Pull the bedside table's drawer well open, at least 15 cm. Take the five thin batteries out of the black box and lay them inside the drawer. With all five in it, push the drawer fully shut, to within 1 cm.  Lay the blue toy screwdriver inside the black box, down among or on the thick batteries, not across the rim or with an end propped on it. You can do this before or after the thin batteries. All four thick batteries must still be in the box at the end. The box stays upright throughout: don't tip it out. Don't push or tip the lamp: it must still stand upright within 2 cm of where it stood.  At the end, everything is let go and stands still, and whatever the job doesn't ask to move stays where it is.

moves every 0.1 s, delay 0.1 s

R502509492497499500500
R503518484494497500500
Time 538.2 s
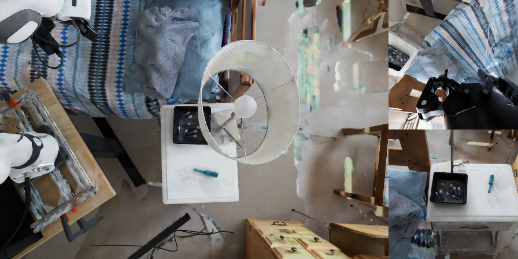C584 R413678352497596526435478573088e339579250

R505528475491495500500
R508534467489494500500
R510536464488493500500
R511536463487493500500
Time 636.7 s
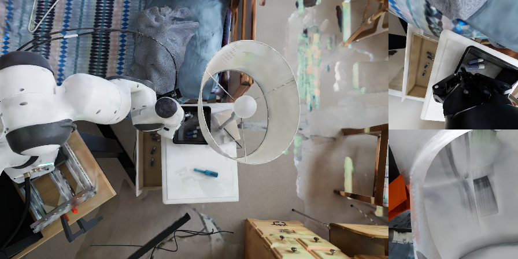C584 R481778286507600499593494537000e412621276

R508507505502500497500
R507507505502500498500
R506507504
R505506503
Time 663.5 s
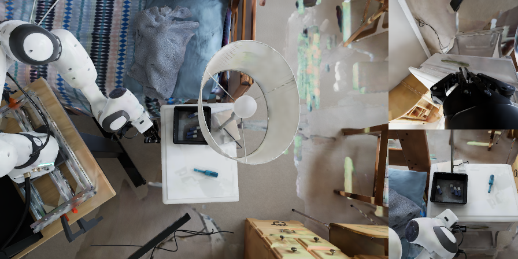C584 R454796265532581451518546587016e382654325

R470431477517505530526
R483431478519504527518
R493432480521503524509
R502446489519501517500
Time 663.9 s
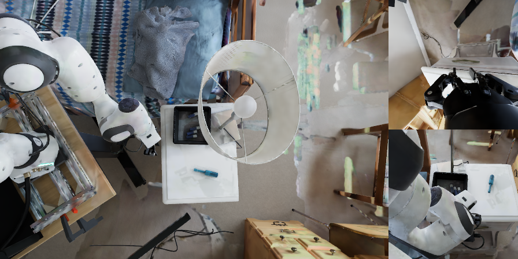C584 R454779253512590459515539591046e398627304

R508461497517500512500
R512473503514498508500
R517487507511498505500
R524494507509497503500
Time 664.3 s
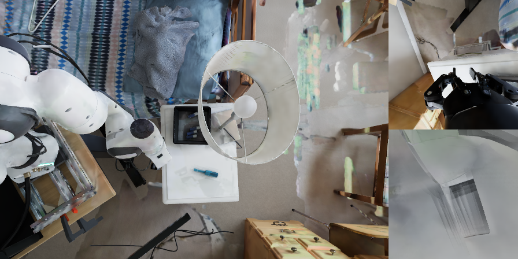C584 R464765243506596473518525595047e403610279

R528498506508498502500
R517501509506497503500
R519502507506498502500
R523503506506498502500
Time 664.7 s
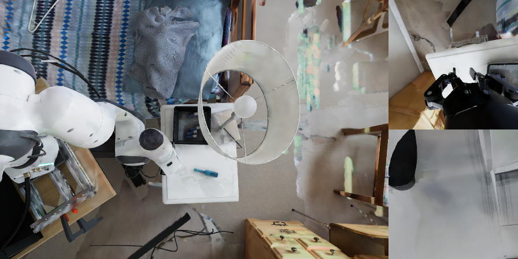C584 R473763240509597477519521596047e405609272

R530504505507498501500
R521506507506498502500
R523507506506498502500
R526507506507498501500
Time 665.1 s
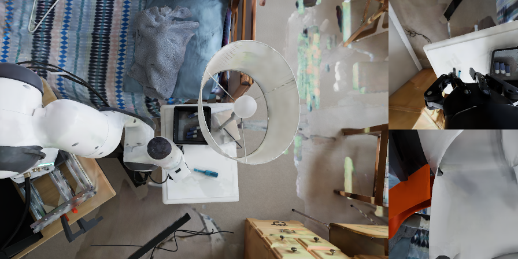C584 R483762236513597480521516596047e408611266

R532507506507498500500
R523507508506498501500
R525507507506498501500
R528507508507498501500
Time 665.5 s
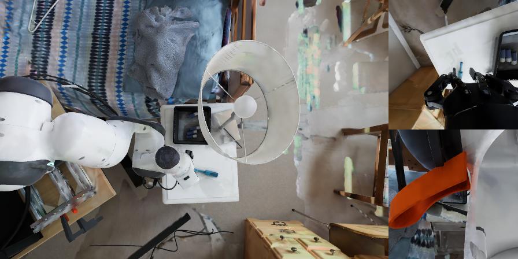C584 R493762232518597483524512596047e411614260

R532506509508498501500
R526506510507498501500
R523506510506498501500
R519507513506497502500
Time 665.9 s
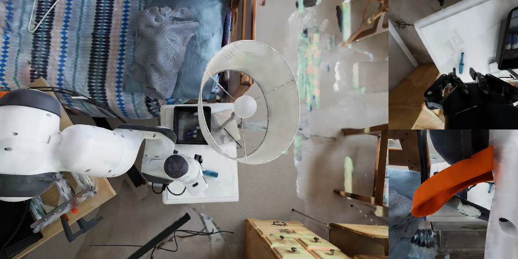C584 R504761228522597487526507596047e413618255

R517507515506497502500
R515507516506497502500
R512507517505497503500
R508507517505497503500
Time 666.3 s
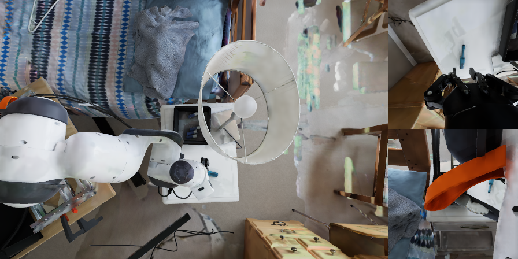C584 R509761226524596488527505596047e415620252

R506507518505496503500
R505506519505496503500
R505506518505496503500
R505506518505497504500
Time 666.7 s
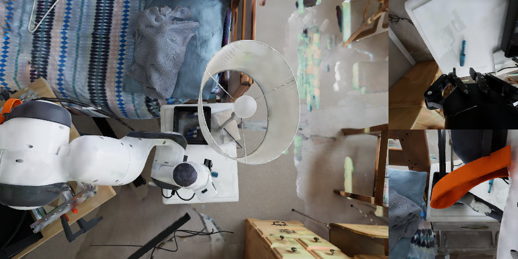C584 R513761225526596489527504596047e416622250

R502506520505497504500
R500506521505496504500
R497506522504496504500
R496506522504496504500
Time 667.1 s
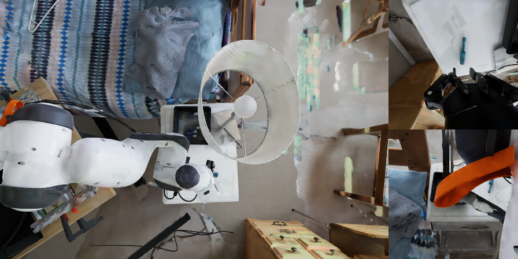C584 R515761224526596489528503596047e416623250

R495506522504496504500
R495505522504496504500
R496504518503497504500
R498502511502498503500
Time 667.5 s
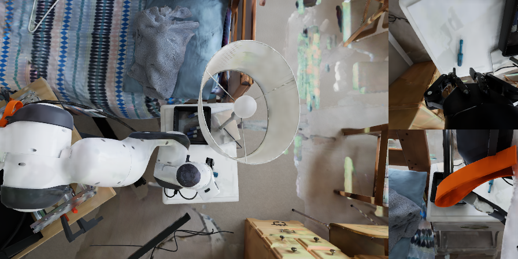C584 R514762228525597492525501597047e416623249

R499501504
hold
hold
hold
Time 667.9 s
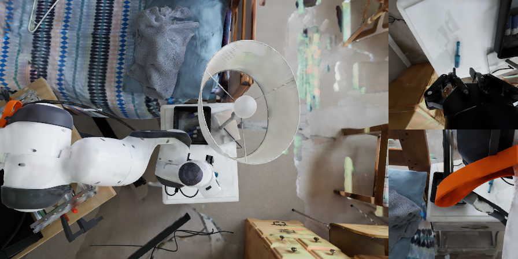C584 R514762230523597494524501597047e416623249

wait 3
R499508500
R499516498
R499528496
R501535495500501499500
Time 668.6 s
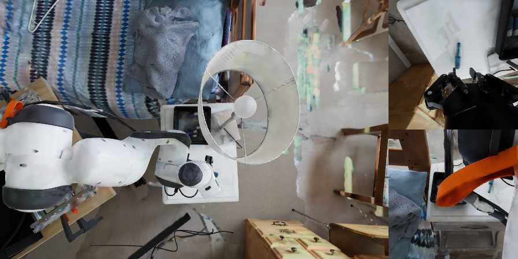C584 R512766229521598494524501597047e417625249

R503534494
R507530495499501497500
R510525496499500496500
R512519497499500496500
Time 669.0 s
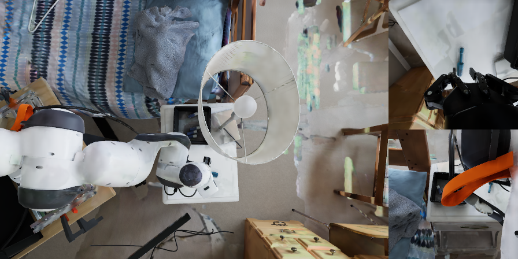C584 R511775228520598494525501597047e420631248

R512515498500500496500
R511512497500500497500
R510510497500500497500
R509509497499500497500
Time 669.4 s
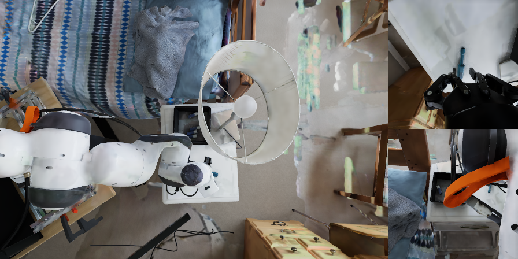C584 R513779228520598494525500597047e421636247

R508510498499500497500
R508510499499500497500
R507507499499500497500
R506504499499500497500
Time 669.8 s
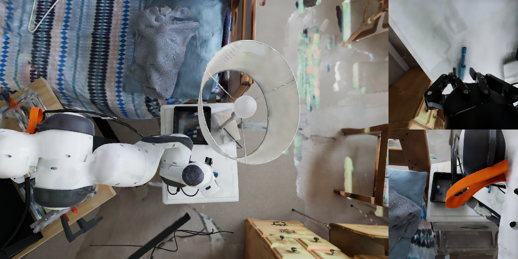C584 R514782228520598494525500597047e422638247

R506502499499500497500
R506500499499500497500
R505500499499500497460
R505500499499500497460
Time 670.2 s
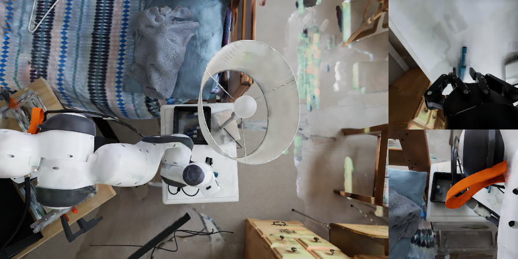C584 R514783228521598494525500597044e422639247

R503500499499500498460
R502501499500500498465
R501500500500500499475
R500500500500500499478
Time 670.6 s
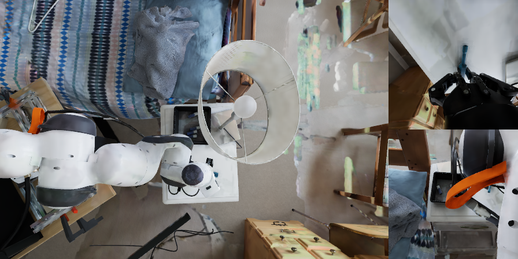C584 R515783227523597494525501597022e423640247

R499500500500500500478
R499500500500500500478
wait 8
R499490501
R499480501
R498461504500498500490
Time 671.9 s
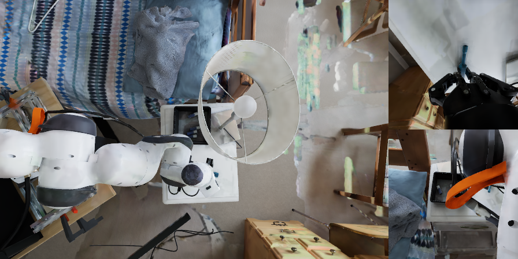C584 R516782227524597493525500597022e422638247

R496442507500497500490
R489434520500494500490
R481432533500492500490
R474450545500490501490
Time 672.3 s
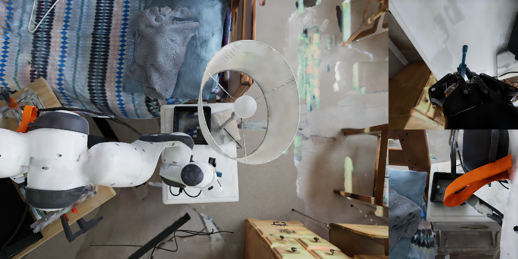C584 R518769230528596494521500598022e420631249

R470468550500490502490
R469483548499490501490
R472491545499490500490
R474493543498490499490
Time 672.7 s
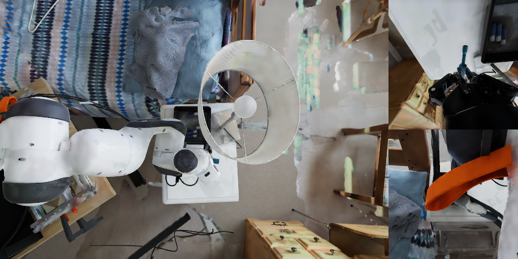C584 R514763244528596498513499599022e416622253

R477492542498490499490
R478490542498490499490
R479489543498489498490
R480488542499490498490
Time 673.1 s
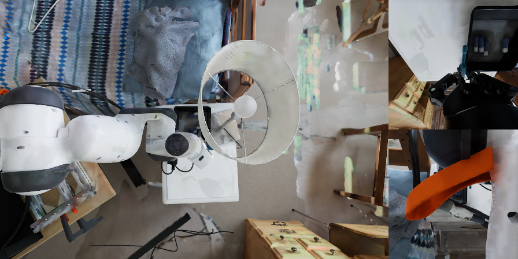C584 R509764258529596500503499600022e415620258

R479488543499490498490
R479488543499490499490
R480488542498490499490
R481492542498490498490
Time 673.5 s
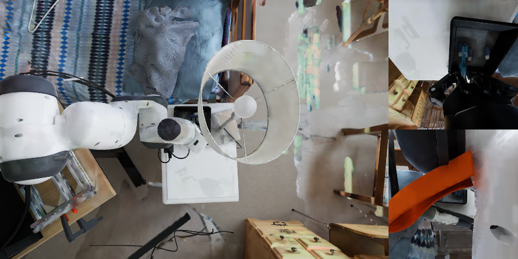C584 R505764273531595503493499600022e414619264

R482496542499490498490
R483498538499491498490
R489509524499494499490
R495516512499496499490
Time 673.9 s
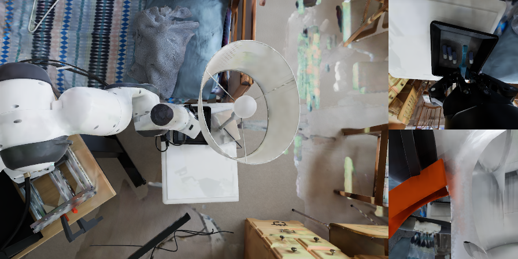C584 R500764287533594506483499599022e413619269

R499522503
R503523499
R506521500
R509516501
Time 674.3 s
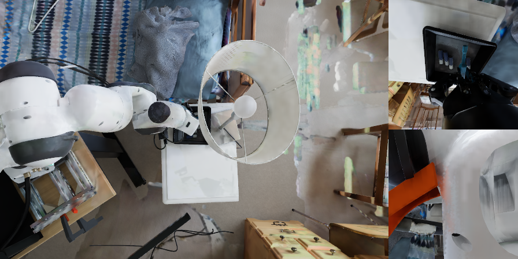C584 R497771288532594506482500598022e414622271

R510512501
R510510501
R509509501
R509509501
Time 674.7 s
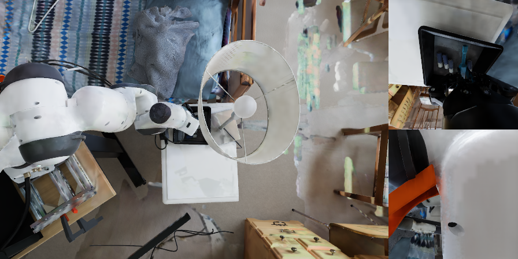C584 R498774288532594506482500598022e416626271

R508509501
R508506501
R508504501
R508501501
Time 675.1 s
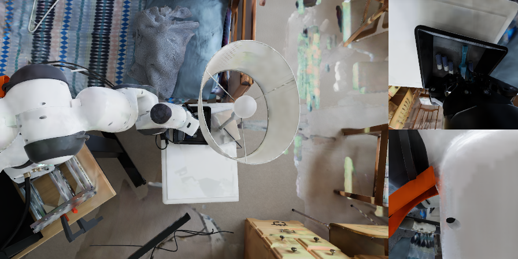C584 R498777288532594506482500598022e417628272

R507499501
R507499500
R506499500500499499514
R505500500500500500512
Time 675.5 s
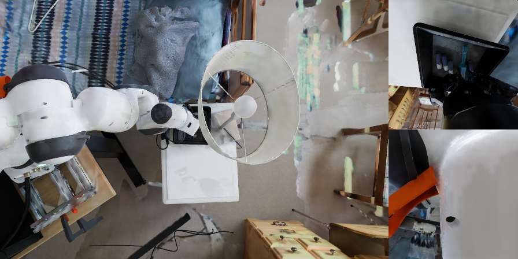C584 R499777288533594506481500598022e417628272

R503500500500501500512
R501501500500501500505
hold
hold
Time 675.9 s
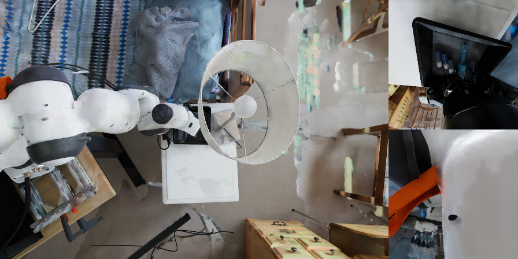C584 R500777288533594506481500598034e417629271

hold
hold
hold
hold
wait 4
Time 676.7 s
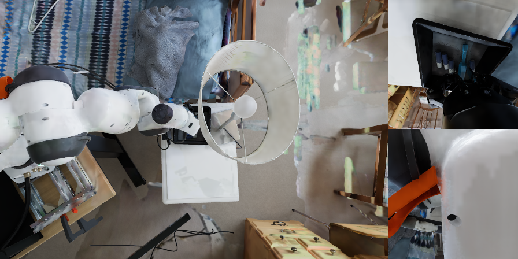C584 R500777288533594506481500598034e417629271

hold
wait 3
R497491499
R494482499
R487465498
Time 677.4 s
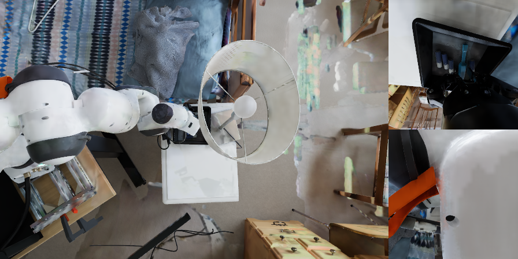C584 R500777288533594506481501598034e416627272

R480450497500501501500
R470437498500505501540
R460430500500510501540
R452428502500514501540
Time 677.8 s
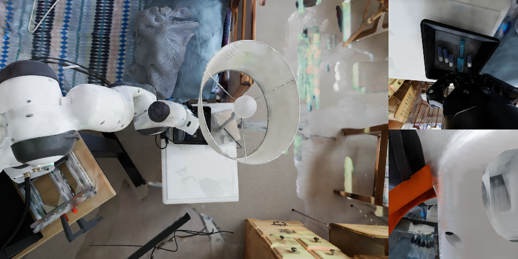C584 R499764288536593505484501599045e411618274

R446429504500516501540
R454448503501512502535
R463468501501508503527
R474485495501505503518
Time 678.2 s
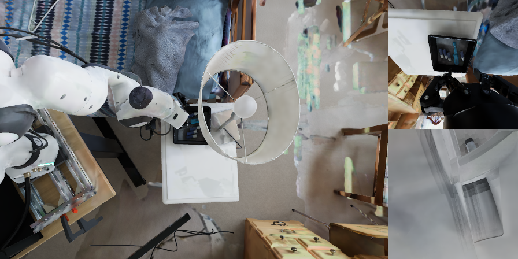C584 R490748292538592501496501600078e399606280

R483494490501503503510
R488497490500502503500
R490497493
R492495496
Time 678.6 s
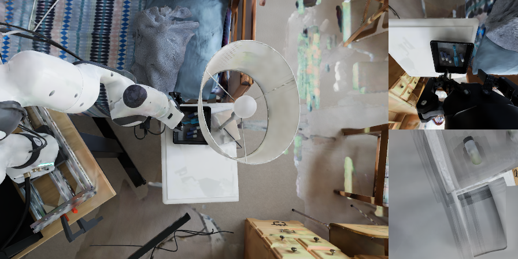C584 R487748290537593499499501600088e396603280

R494495499
R496496500
R498498501
hold
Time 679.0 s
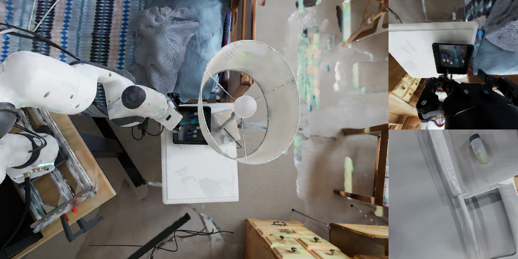C584 R485746289536593500500501600088e395602279

hold
R501502502
R501502502
R501502502
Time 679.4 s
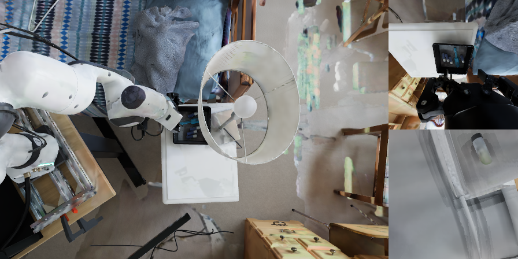C584 R485746289535594500499501600088e395601279

R501502501
R502501500
R502501500
R502501499
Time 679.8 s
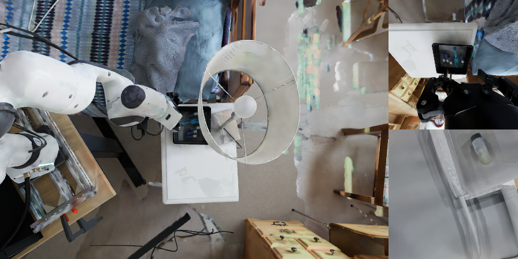C584 R485746290535594500498501600088e394601279

R502501499
R502501500
R502501500
R502501500
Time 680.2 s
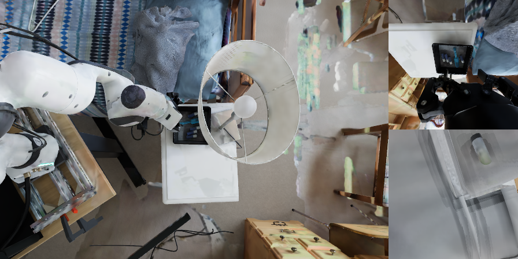C584 R485746290535594500499501600088e394601279

R502501500
R502501500
R502501500
R502501500
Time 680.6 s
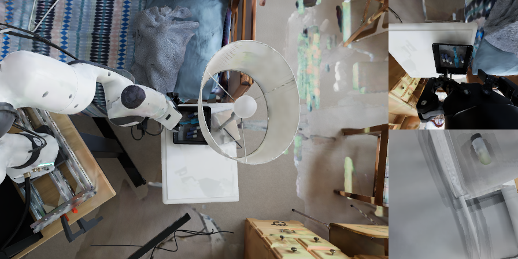C584 R485746290535594500499501600088e395601279

R502501500
R502501500
hold
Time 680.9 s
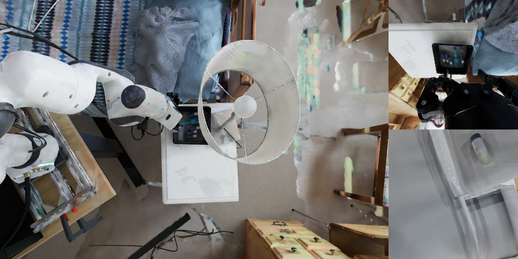C584 R485746290535594500498501600088e395601279

done
